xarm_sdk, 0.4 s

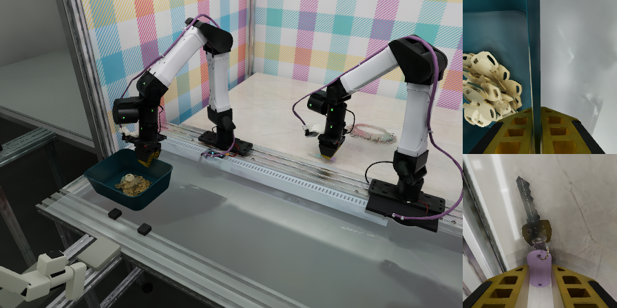R 100 -52 16, 0 -2 -100, 99 -11 0, 20. L -275 428 45, -22 0 -98, 98 -2 -22, 3. Camera -907 -241 661, 72 42 -55, 50 -87 0
right.set_servo_cartesian([99.9, -52.1, 16.3, -179.9, 1.1, 83.9])
right.set_gripper_position(178)
left.set_servo_cartesian([-275.0, 427.7, 45.4, -167.5, 0.3, 88.8])
left.set_gripper_position(23)

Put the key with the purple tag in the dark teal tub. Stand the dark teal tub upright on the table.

right.set_servo_cartesian([128.0, -48.5, 111.2, -180.7, -5.0, 75.7])
right.set_gripper_position(0)
left.set_servo_cartesian([-243.0, 415.5, 101.6, -167.0, 0.5, 75.1])
left.set_gripper_position(0)
